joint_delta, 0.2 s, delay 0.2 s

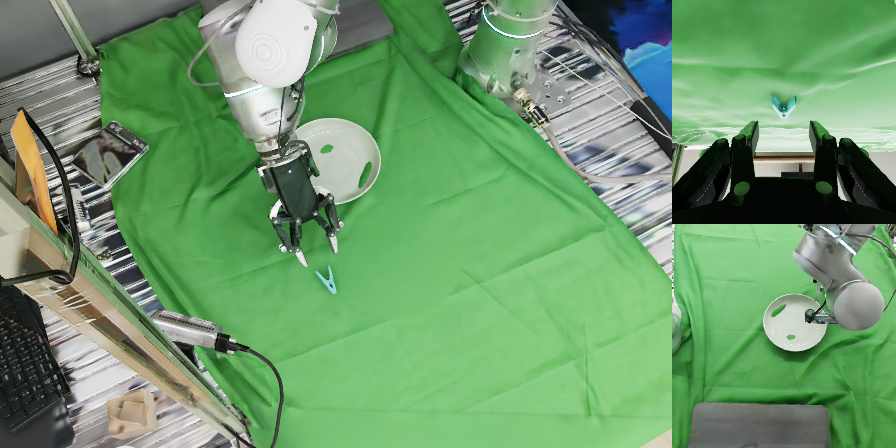R joints 3 -38 11 105 58 44 54, 517 246 50, -2 70 -71, -100 -3 0, 48. Camera 642 615 1007, -17 -39 -90, -91 41 -1

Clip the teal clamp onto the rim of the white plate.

R500496502497502501498499
